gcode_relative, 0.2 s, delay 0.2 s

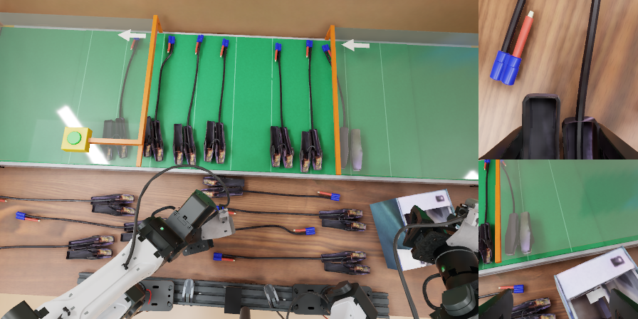R 193 -370 281, 75 -16 -64, -21 -98 0, 67. L 165 78 38, 10 -26 -96, -96 -28 -2, 47. Camera 145 3 858, 25 -1 -97, 3 -100 2

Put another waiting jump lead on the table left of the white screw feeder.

T2 G91 G1 X0.2 Y-0.4 Z-6.1 A0.0 B0.0 C0.0 S30.1
